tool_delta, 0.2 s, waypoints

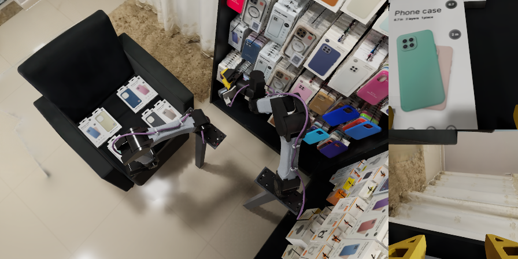R 132 1098 641, -73 28 62, -22 -96 18, 45. L -309 1400 375, -55 68 49, 69 3 72, 92. Camera 1473, 0 94 34, 100 0 0

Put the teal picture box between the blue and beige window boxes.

R500500500499500499501 L511478501507502507501
